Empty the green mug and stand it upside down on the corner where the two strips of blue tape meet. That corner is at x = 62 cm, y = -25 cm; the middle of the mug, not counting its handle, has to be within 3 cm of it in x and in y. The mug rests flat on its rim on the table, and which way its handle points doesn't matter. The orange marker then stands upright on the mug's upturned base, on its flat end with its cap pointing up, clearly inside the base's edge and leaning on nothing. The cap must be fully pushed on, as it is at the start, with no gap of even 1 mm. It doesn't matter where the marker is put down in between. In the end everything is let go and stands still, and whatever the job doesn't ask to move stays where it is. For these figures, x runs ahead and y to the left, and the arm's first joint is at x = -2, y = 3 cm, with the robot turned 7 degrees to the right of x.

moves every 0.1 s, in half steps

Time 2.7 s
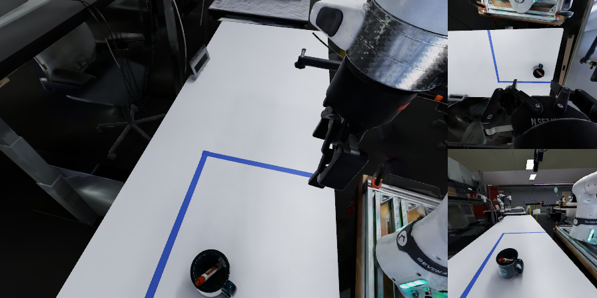C551 R535575306491599507472504404088e658517281

R484524494499490498492
R467548486499480498492
R449570481499470498494
R457558485499476498500
R454560483499474498492
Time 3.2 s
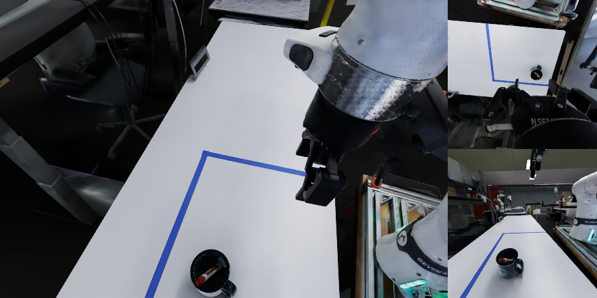C551 R530583303493600505483504402079e654515284

R450562483500470500492
R442570478500466500493
R454554483500474500500
R452558484499474498492
R448560483500470500492
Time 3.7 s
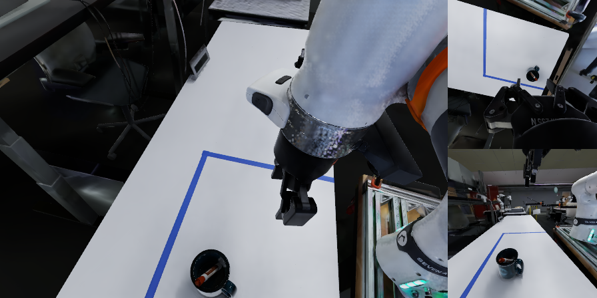C551 R523595300494600504499504400068e645511287

R441570481502466499492
R455554485502474499500
R453558486502474499492
R448560485502470499492
R441568483502466499494
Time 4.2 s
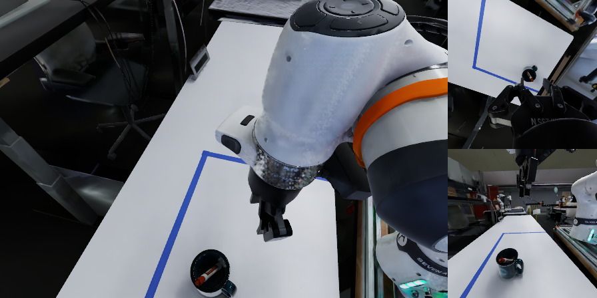C551 R515606297494600502516503401055e634508290

R453552488502474499500
R449556487502472499492
R442556487502470499492
R434564485502464499494
R445548488502472499500
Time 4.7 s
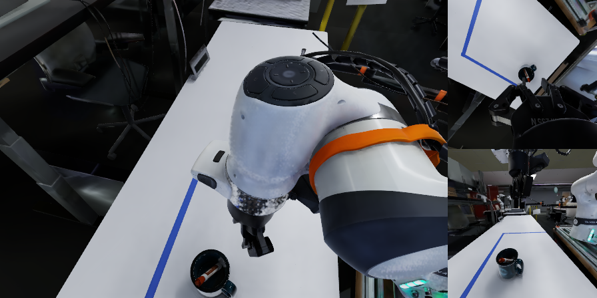C551 R508618294496600501533502406047e621506292

R442554487502472499492
R438558486502468499492
R436564484502466499494
R435574482501462498494
R435580482501460498494
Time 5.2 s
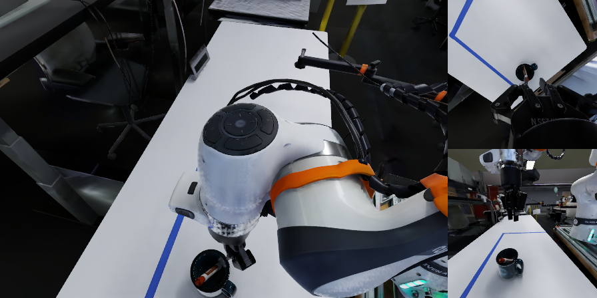C551 R501630291498600500550501414035e607507294

R440574485502464499495
R444578486500468500500
R447582487500470500500
R451580488500472500500
R459562493501478502500
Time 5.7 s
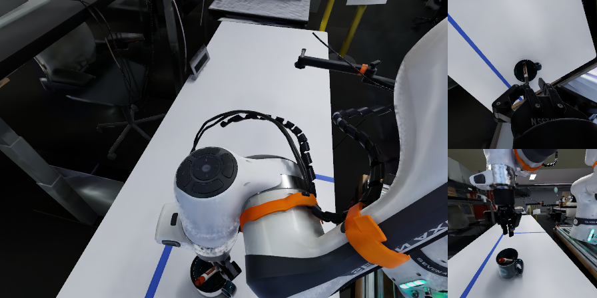C551 R494645288500600500565500424033e591511296

R463556493501480502500
R468546496501480502500
R472540495501482502500
R474536497501484502500
R477530498501486504500
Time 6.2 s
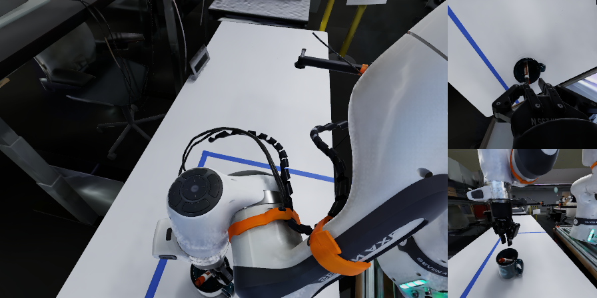C551 R492654287502600499572498430033e583515297

R477524498501488504500
R479520499501488504500
R479516499501490504500
R479516499501490504500
R479516499501490504500
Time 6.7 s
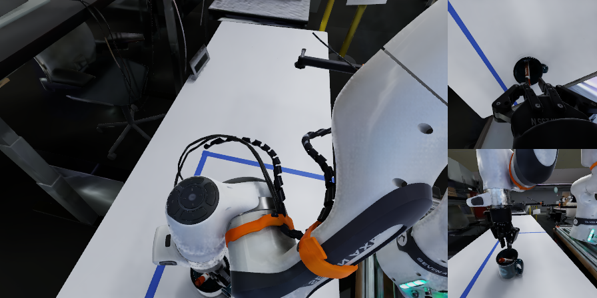C551 R491658287502600500575498434033e579517297

R481512499501492504500
R481506499501494504500
R484500500501494504500
R484498500501496504500
R484496500
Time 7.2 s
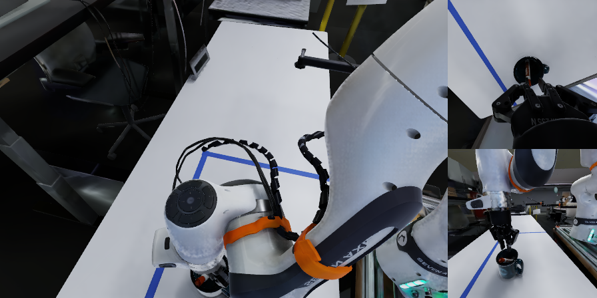C551 R490660287502600500576498435033e577518298

R485496500
R487498499
R492500500
R496500501
hold
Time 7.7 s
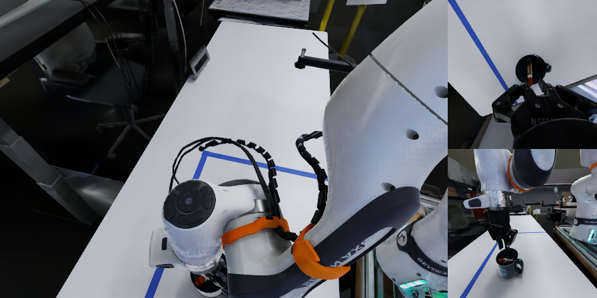C551 R489659287500600500577500436033e577518298

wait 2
R501526502
R499552502
R499576502500502500500
R499590504
R498578507500506500500
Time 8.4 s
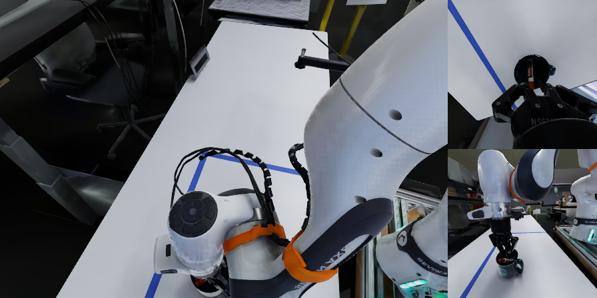C551 R489669287500600499578500438033e571522298

R495560505502508499500
R495536503502506499500
R495520503502506499500
R495508503
R497502505502506501500
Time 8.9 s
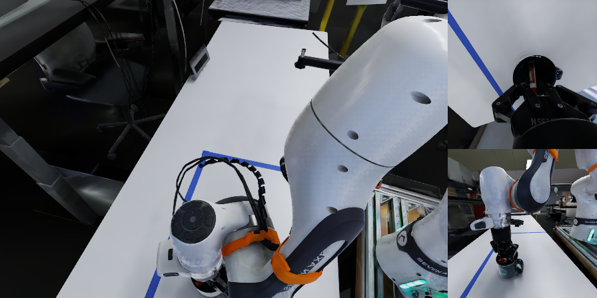C551 R488676287501600499578499437033e566526299

R497500505502506501500
R499498504
R501500504502506499467
R501500504502504499467
R501500504502504499470
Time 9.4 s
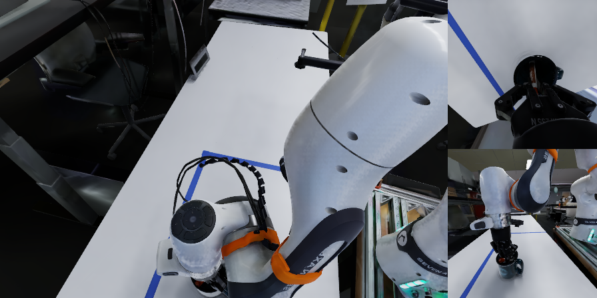C551 R488676287500600499577499436019e566526299

R501498502502502499480
R501498502502502499483
R501498502500500500483
R502498501500500500483
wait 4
R500474500
R499450498
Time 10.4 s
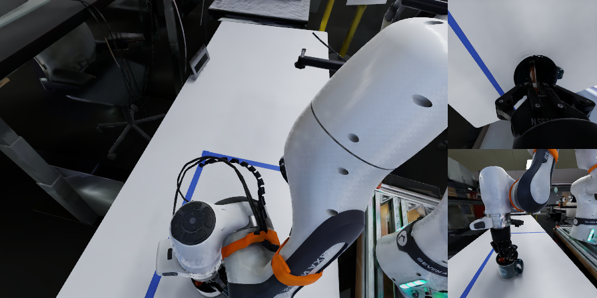C551 R488675287500600500576500435017e567525299

R499414498493500506490
R503386495484500510490
R511360493472498518490
R520346497465498524490
R508358508462496529490
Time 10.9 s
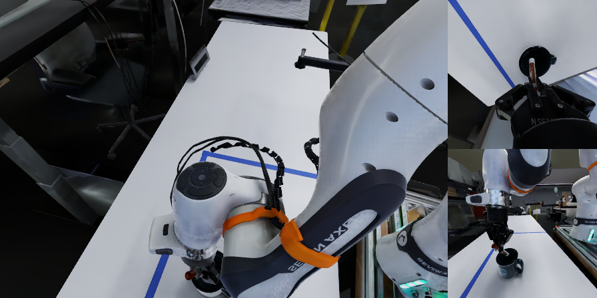C551 R483656286489598486575499434017e578517301

R493376519463496533490
R468428527472496528490
R449472533479496520490
R432506531481496515490
R434516518484496510490
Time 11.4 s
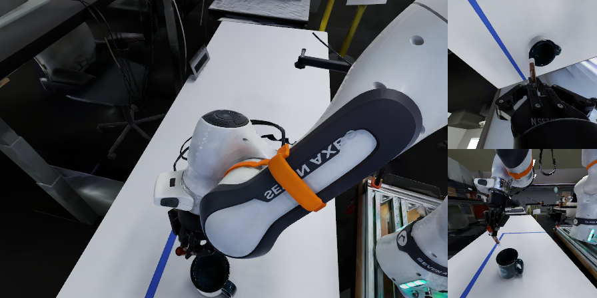C551 R477644293475593472575501434017e586514303

R421522515482496511490
R411524516483496513490
R399524519479496516490
R411520516483498513490
R408520519481498513490
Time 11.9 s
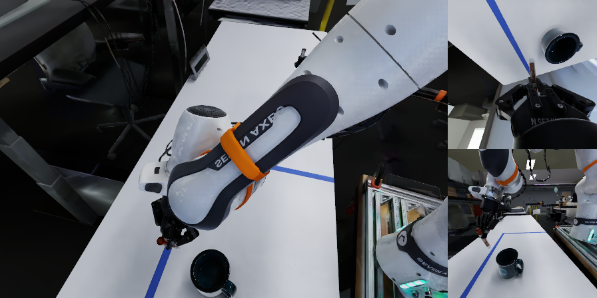C551 R465647299470589466575500434017e576520311

R405520517481498513490
R398520519479498516490
R412516513481498513490
R420534511479496514490
R425550508479496514490
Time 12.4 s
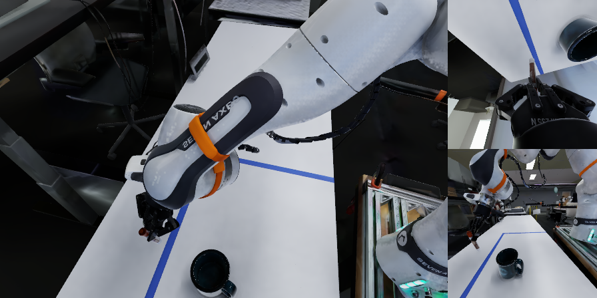C551 R451652305464585461575501434017e568529319

R427560505477496515490
R436552503481498513490
R446552500481498513490
R455546496485498512490
R463540493487500512490
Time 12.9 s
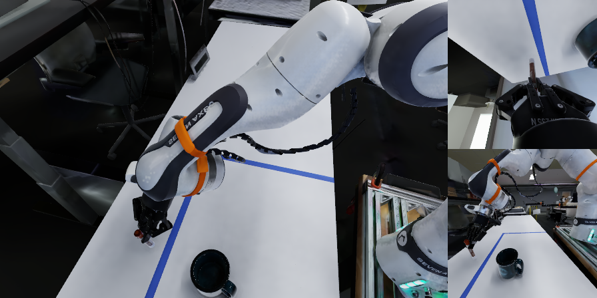C551 R445663307462580454576499435017e561540326

R467534494489500511490
R469526494489500511490
R473520493491500511490
R474514495491502511490
R476512494492502510490
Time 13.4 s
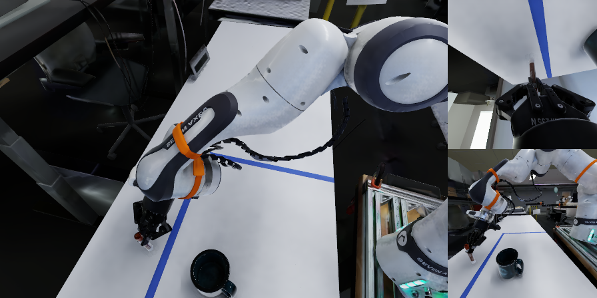C551 R443669307460578451577499436017e558546330

R478512494492502508490
R478512496492502508490
R480508495492502508490
R482502495494502508490
R484498494494502508490
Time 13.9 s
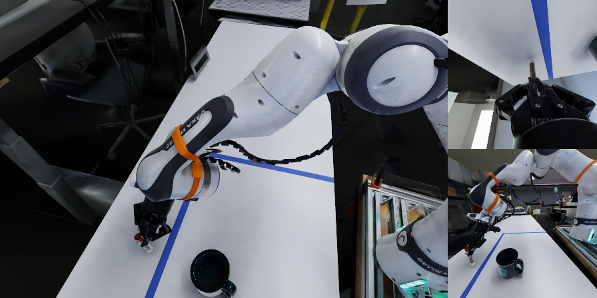C551 R442672308460577450576498436017e557549331

R484494494496500507490
R485492492496500507490
R486492493496500507490
R488494495495502505490
R493498498
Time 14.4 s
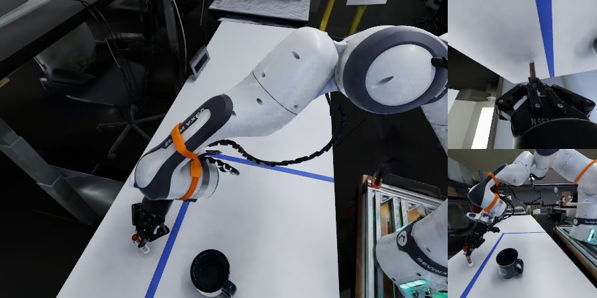C551 R440671307457575449576499435017e557550332

hold
hold
hold
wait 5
R500510500
R500522500
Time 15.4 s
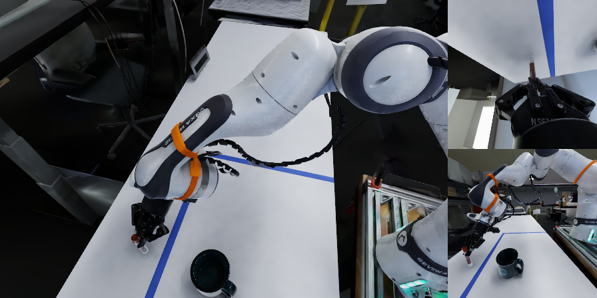C551 R440672307457574449576499435017e557551333

R500526500
R500526500
R498522501
R496518501
R496512501
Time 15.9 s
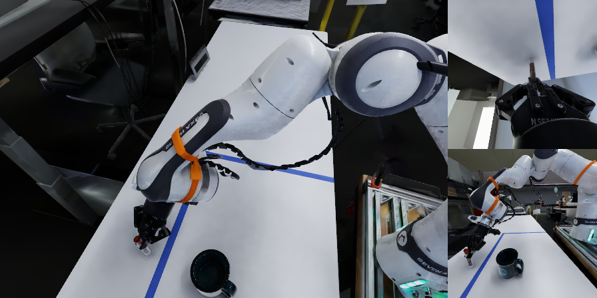C551 R440675307457574449576499435017e556553333

R496508499
R498506499
R498506499
R498506499502498501529
R498506499502498501529
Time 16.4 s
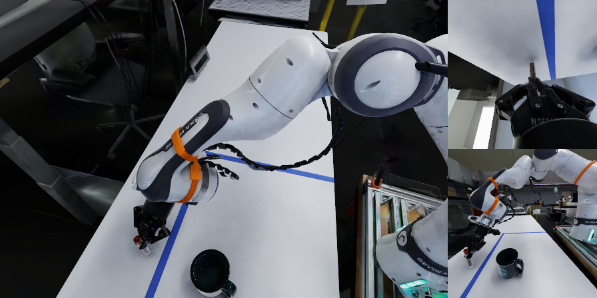C551 R440676307457574449576499435022e556553334

R498506499500498500528
R498504499500500500519
R498502499500500500510
hold
hold
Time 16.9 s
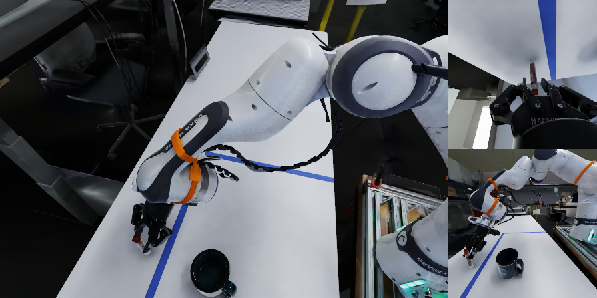C551 R440676307456574449576500435045e556553334

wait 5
R517476518
R530452533
R546434541501502498500
R565422542502502493500
R577432518507510481500
R583448494514520469500
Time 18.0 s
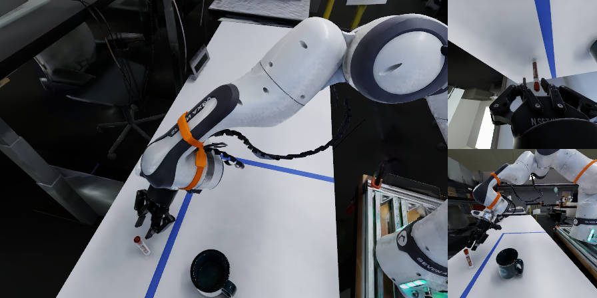C551 R443668314455576453573501432045e560546332

R588464474521526461500
R587476468526530458500
R584478467530534457500
R584480473530536457500
R584480479530538459500
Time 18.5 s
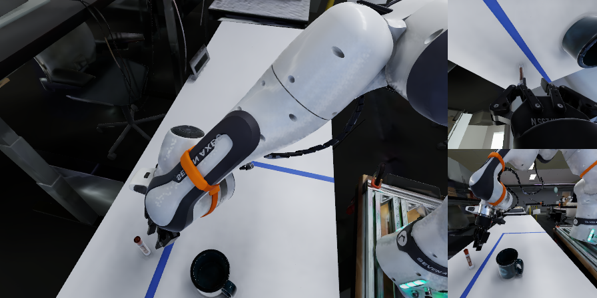C551 R453666307469591471560495420045e561534314

R585480483528538459500
R592480479523544463500
R601482475515548465500
R608482471512552468500
R612480472510554468500
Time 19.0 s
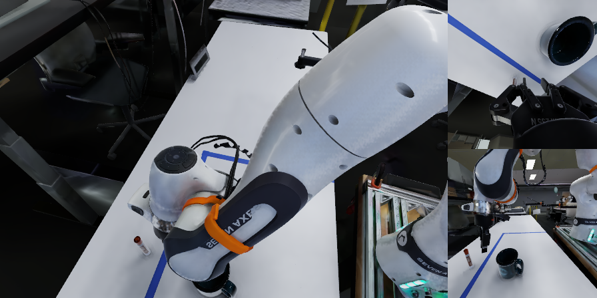C551 R465664300482598490536497407045e565527297

R616480469509556473500
R615478467508556475500
R619478464504558482500
R620478461501558489500
R597480476500544494500
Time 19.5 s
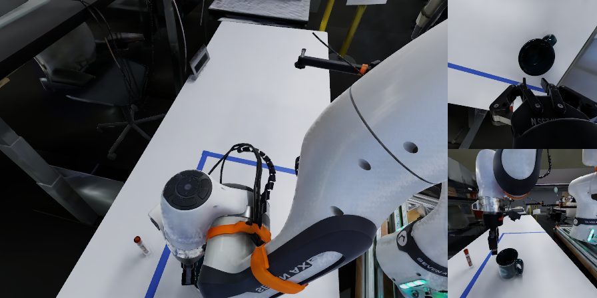C551 R480663291490599497504497400045e572521289

R595480476499544498500
R597480476499548502500
R583484484499538502500
R589482476501540502500
R594480471503544503500
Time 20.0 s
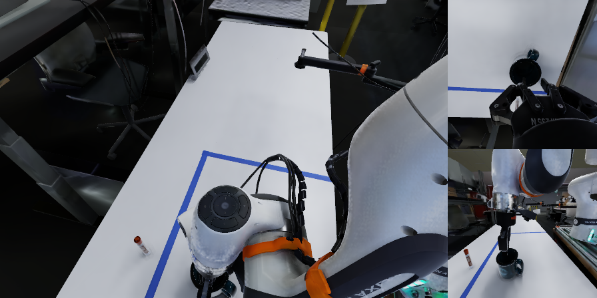C551 R491661285488599500480497402045e581516287

R579482479503538503500
R582484474501540504500
R577488477501540504500
R572488483501540504500
R561502488501534502500
